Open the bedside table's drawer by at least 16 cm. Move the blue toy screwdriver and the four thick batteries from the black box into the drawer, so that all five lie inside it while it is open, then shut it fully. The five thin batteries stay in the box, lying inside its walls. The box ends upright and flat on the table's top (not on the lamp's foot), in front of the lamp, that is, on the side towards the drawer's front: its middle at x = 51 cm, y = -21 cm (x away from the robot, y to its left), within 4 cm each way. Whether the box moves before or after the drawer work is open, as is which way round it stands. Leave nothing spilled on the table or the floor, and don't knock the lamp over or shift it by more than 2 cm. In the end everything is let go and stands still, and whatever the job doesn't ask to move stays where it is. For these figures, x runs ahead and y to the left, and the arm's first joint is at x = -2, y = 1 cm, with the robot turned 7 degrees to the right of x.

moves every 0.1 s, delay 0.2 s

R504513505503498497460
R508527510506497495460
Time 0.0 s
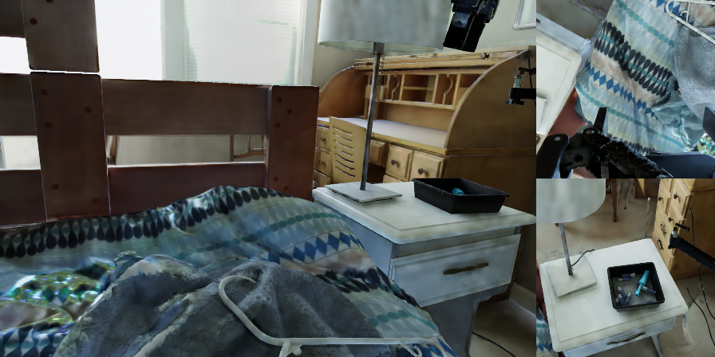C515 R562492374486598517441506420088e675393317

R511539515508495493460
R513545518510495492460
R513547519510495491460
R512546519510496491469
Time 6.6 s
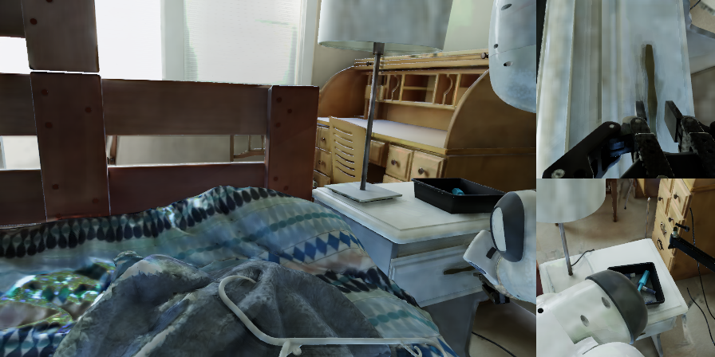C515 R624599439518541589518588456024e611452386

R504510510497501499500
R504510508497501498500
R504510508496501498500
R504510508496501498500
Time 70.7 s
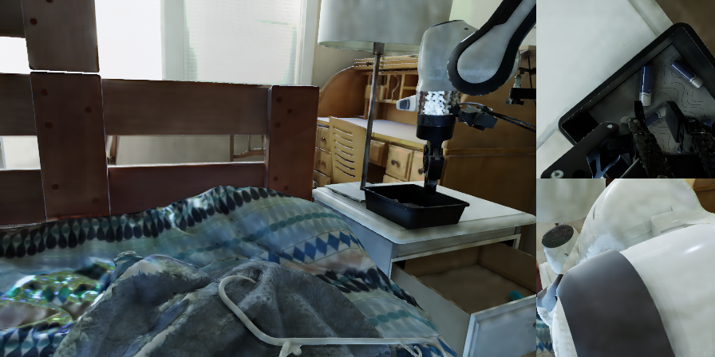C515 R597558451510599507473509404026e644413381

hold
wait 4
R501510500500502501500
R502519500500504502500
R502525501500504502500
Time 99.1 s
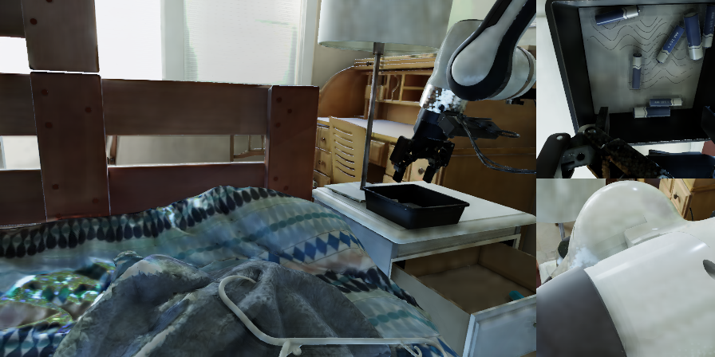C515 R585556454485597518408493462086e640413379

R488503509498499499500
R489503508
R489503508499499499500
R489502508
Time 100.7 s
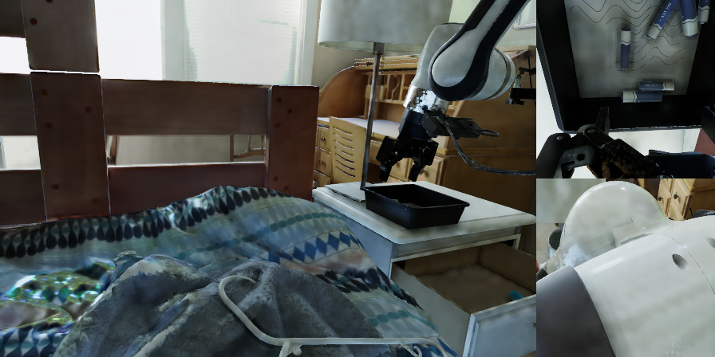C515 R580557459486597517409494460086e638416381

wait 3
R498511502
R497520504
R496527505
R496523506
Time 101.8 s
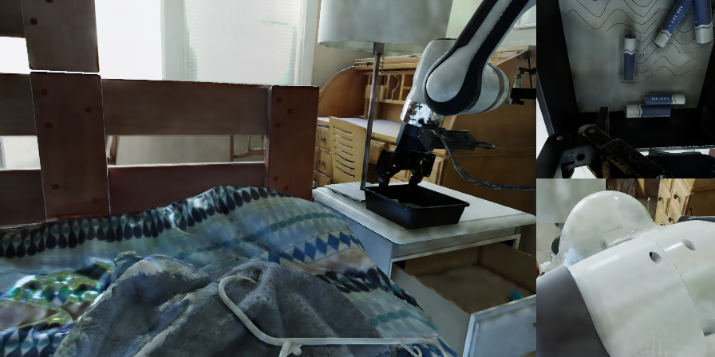C515 R580566460487598515408494461086e635422385

R495509505
R496508505
R496508505
R496509505
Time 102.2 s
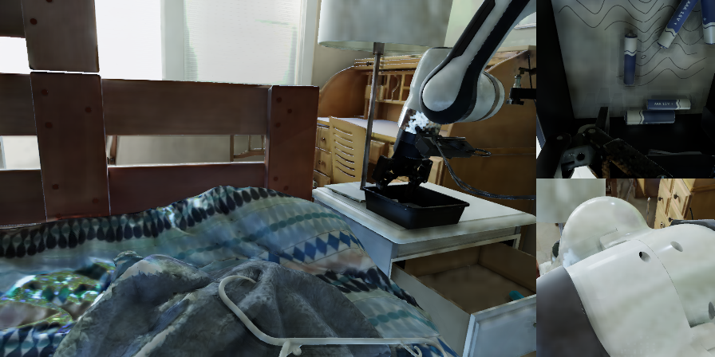C515 R579569460487598515408494461086e634424387

R497509505
R497507505
R497504504
R497501504
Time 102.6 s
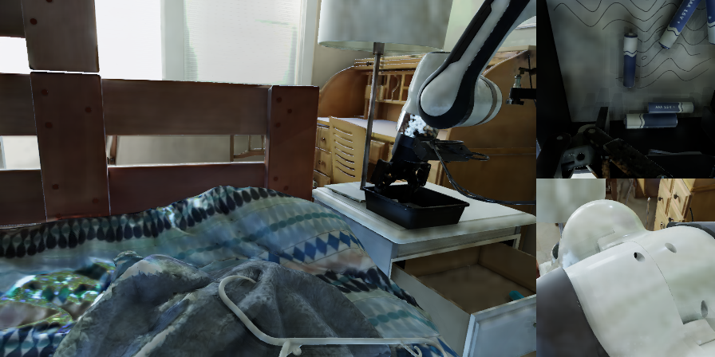C515 R579571461487598515408494461086e633426388

R498500503
R498500503
R498500502
hold
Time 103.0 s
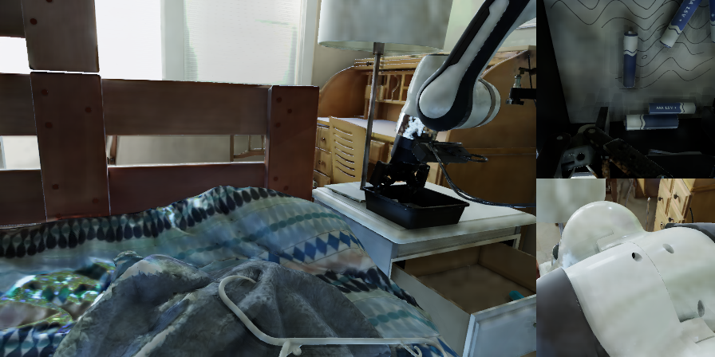C515 R579572461487598516408494461086e633427388

hold
R500500500501500500460
R501500499500500500460
R501500499500500500460
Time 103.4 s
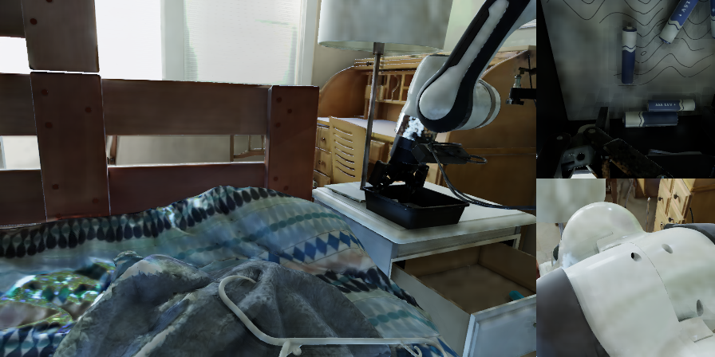C515 R578572462486597517408493461082e633427388

R501500499500500500460
R501500499500500500460
R501501497499500500460
R501500496499500500460
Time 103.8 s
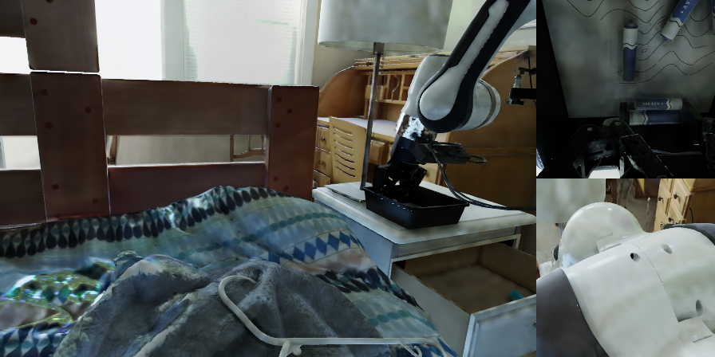C515 R578571463486597518408494461050e633427388

R501500496499500500460
R501500496499500500460
R501500496
R501500496
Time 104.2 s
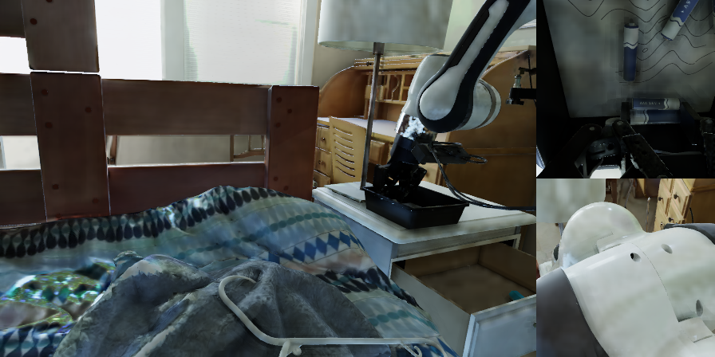C515 R578571463486597518408494461050e633426388

R501500496
R501500496
R501500496
R501500496
R503487494
R505473492
R510455487
R515440485
R524445478499502499490
R532456471499504499490
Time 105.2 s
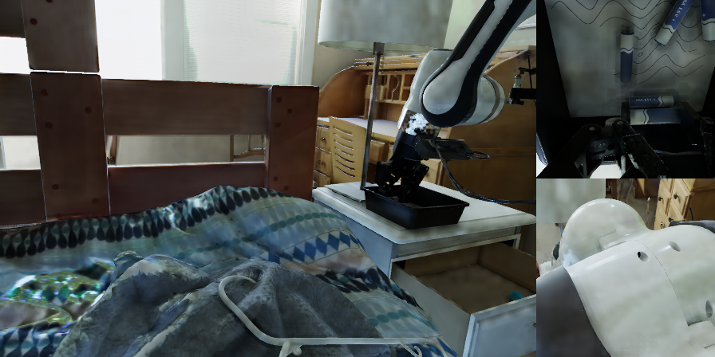C515 R579566460485597517408493461050e635422385

R538472465498505498490
R540483462498506499490
R539488464498507499490
R538488467499507500490
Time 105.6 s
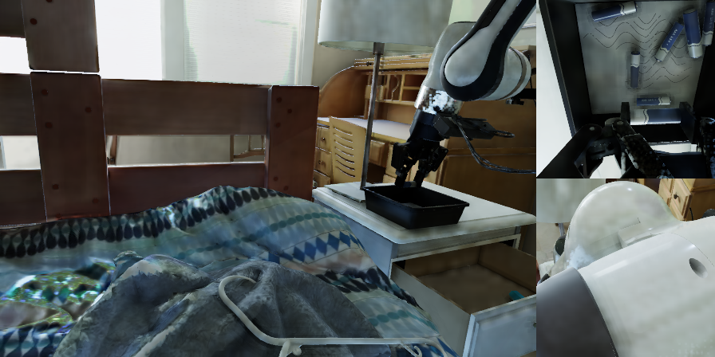C515 R588557451488598515407494463050e641412378

R537487470500507500490
R537485471500507500490
R537484471500507500490
R536484472501507500490
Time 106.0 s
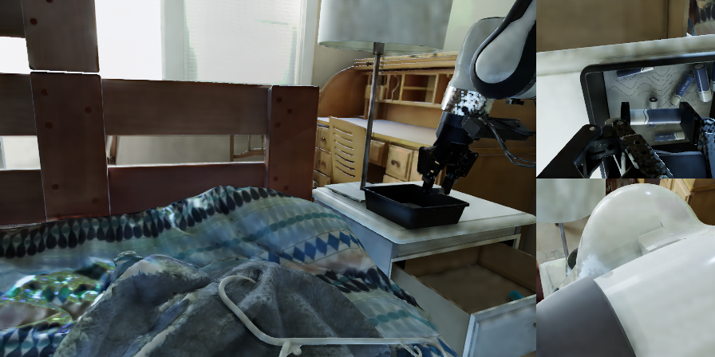C515 R599557440490599512405495469050e644407372

R536486473501507500490
R536488473501507500490
R536495476501508501490
R536501479501508501490
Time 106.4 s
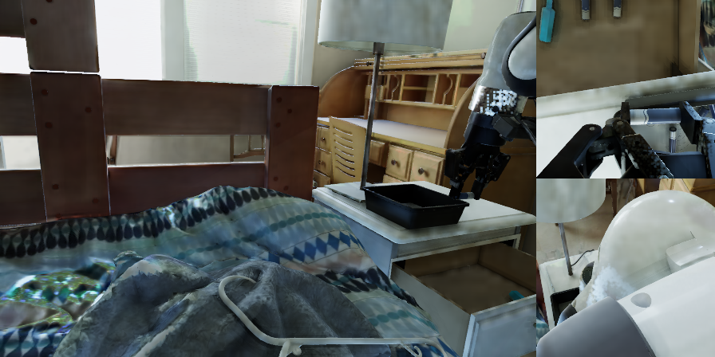C515 R609557430492599511404496474050e648403367

R534512486500509500490
R531520493500508500490
R525528502500508500490
R520536509501507500490
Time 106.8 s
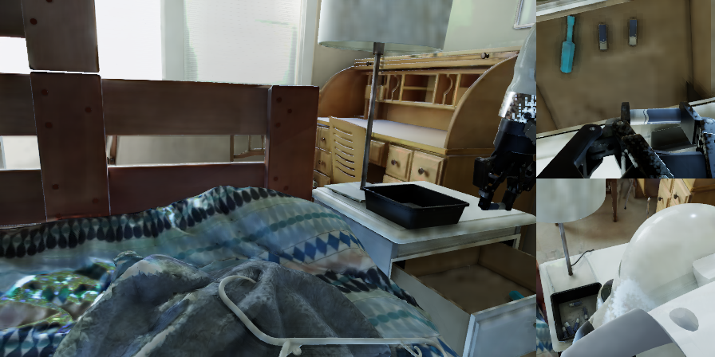C515 R620560422494599509402496481050e650402366

R517543515501507500490
R515547518500506500490
R514549522500506500490
R513550525500506499490
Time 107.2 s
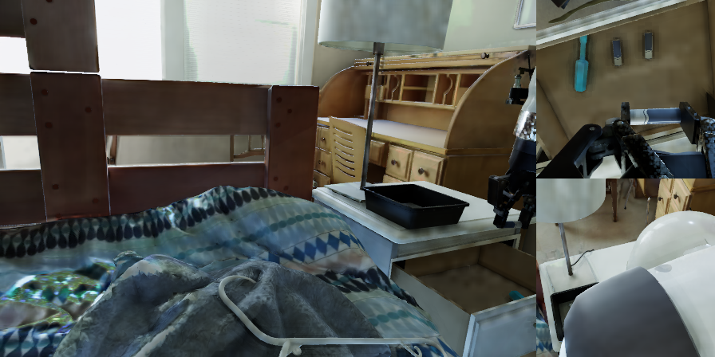C515 R626570420495600508401496487050e649407374

R512551527501506499490
R512551526501506499490
R512552526501506499490
R513552526501506499490
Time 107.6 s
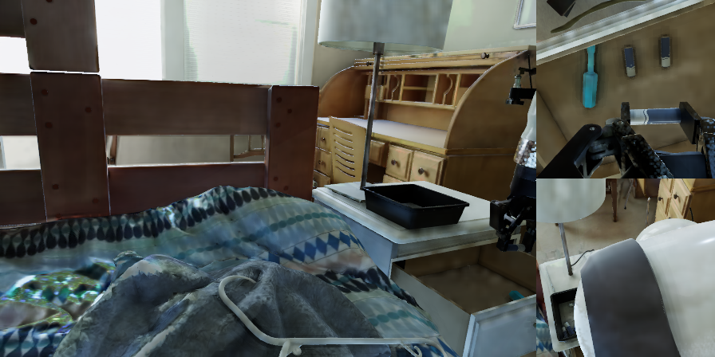C515 R631583421497600505400497492050e647417386

R509553524501505500490
R505553522502503500490
R501541520503502500490
R498538518503501500490
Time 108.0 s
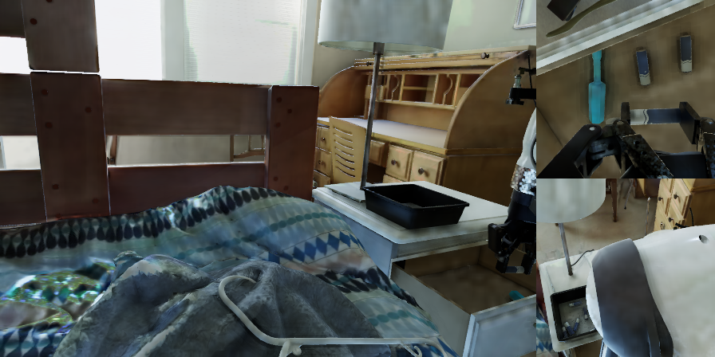C515 R634596423497600504400498497050e646429395

R498534517503501500490
R498532517503501500490
R498526517503501500490
R498523517503501500490
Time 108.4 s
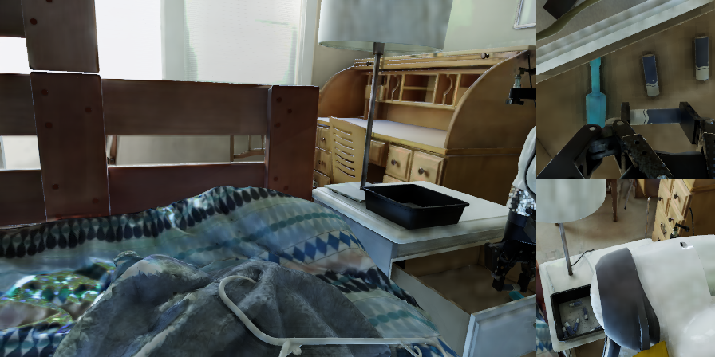C515 R634606424497600503400498497050e645438400

R498520516503501500490
R498518516503501500490
R498516516503501500490
R498515515503501500490
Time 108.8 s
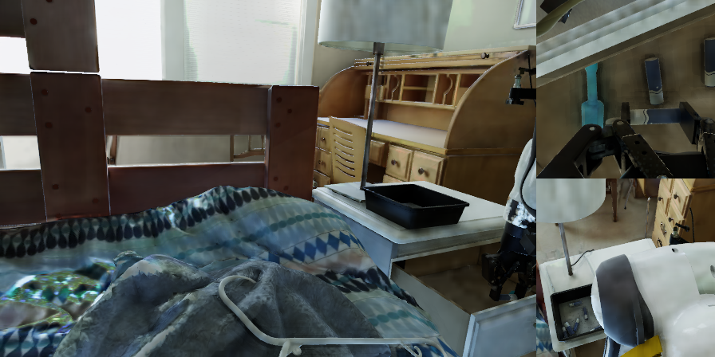C515 R634611424497600503400498497050e644444402

R498515515503501500490
R499515515503501500490
R499512515503501500490
R499510514503501500490
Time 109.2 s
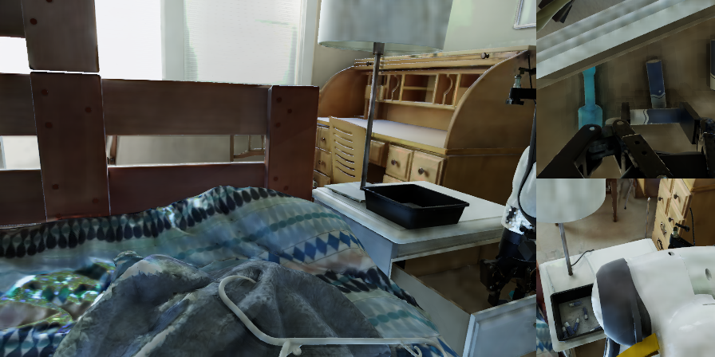C515 R634614424497600504400497497050e644446403

R499510512
R500510511
R500510511
R500510510502501500514
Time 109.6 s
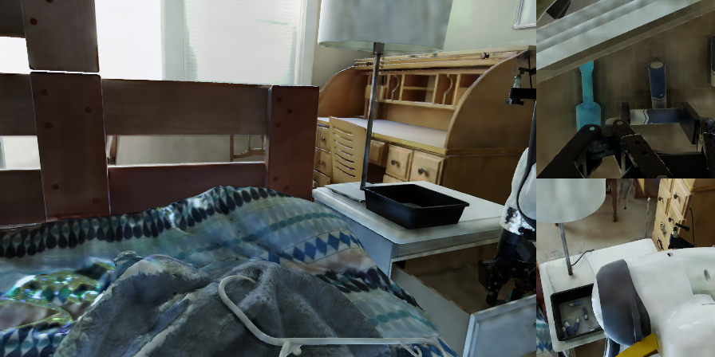C515 R634614425497600504400497497050e643448404

R500510509502501500513
R501508505501500499513
R501503504501500500506
R500498504
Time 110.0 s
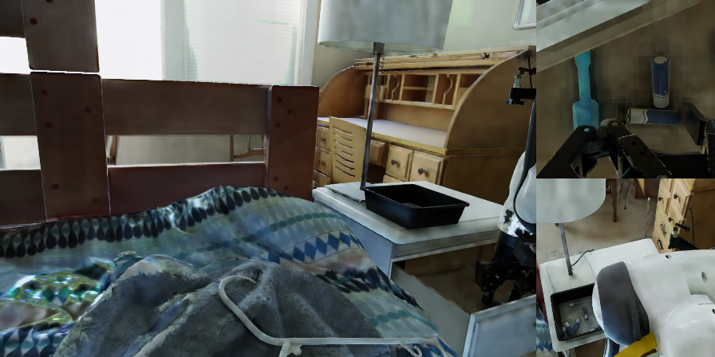C515 R634617426497600505400497498063e643450404

R500494504
R501493503
R501493501
R501493500
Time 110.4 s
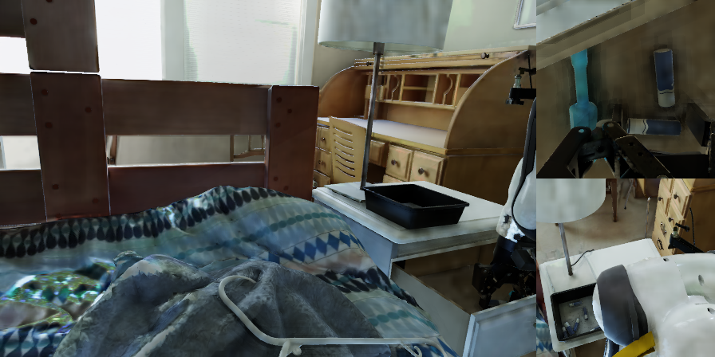C515 R633618428497600506400497498063e643452405

R501494499
R501495498
R502496496
R502497495
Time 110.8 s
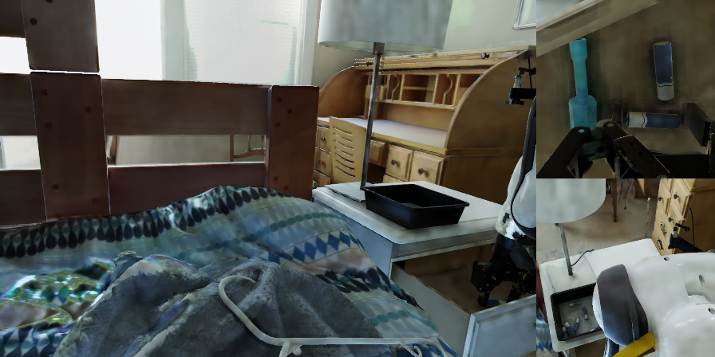C515 R633617429497600507400497498063e643451405

R502498495
R501499497
hold
hold
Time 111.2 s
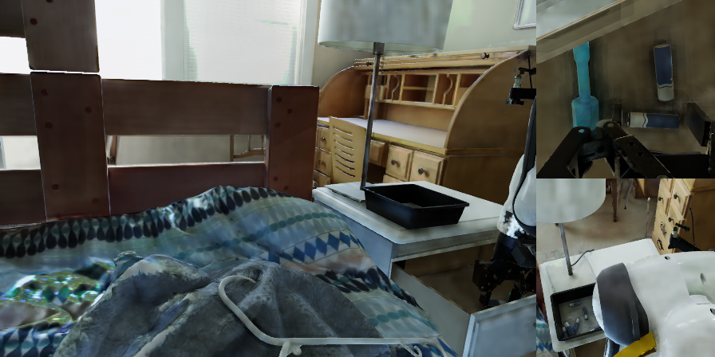C515 R634616428497600507400497498063e643450405

hold
hold
R500478501
R501456501
R500435500500500500460
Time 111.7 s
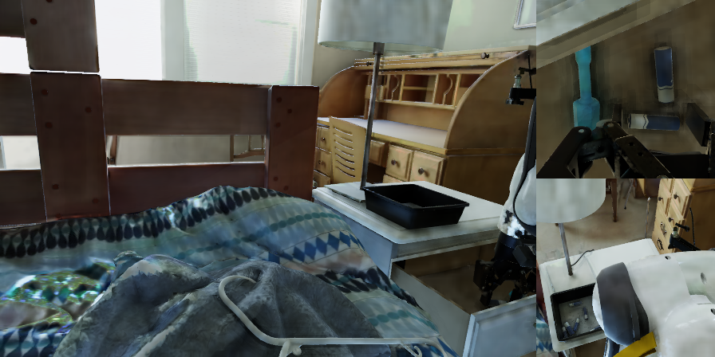C515 R634616428497600506400497498063e644447403

R499421498499500500460
R490417492499498501462
R481417486499497502472
R472420481499496502482
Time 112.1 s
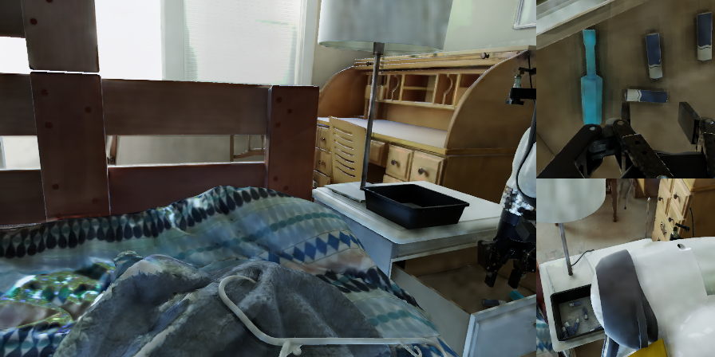C515 R633599429497600506400497498039e645433397

R468423479499496503492
R467424479500496503500
R468424481500497503500
R466426485500498503500
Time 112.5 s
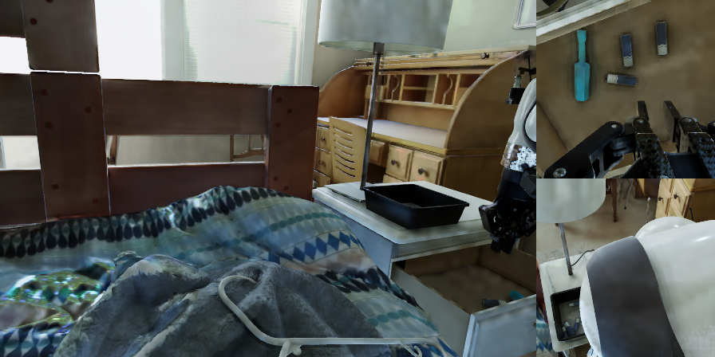C515 R625578425494600505401495491021e648414382

R464427489500498504500
R461440498501497505500
R461454507501496505500
R474473509501496504500
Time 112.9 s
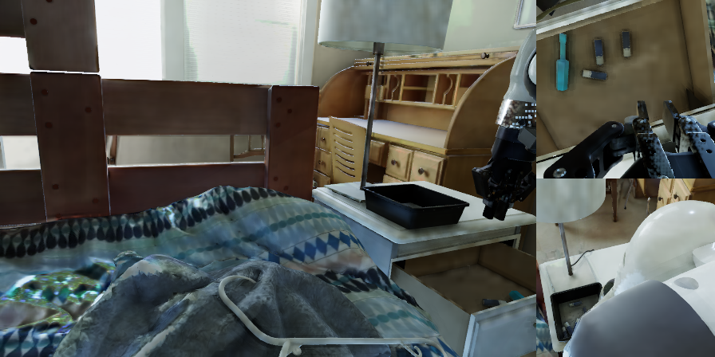C515 R613558421491600503401491487021e652402366

R473488516500495505500
R469497524499494506500
R462503531499493507500
R456508536499493507500
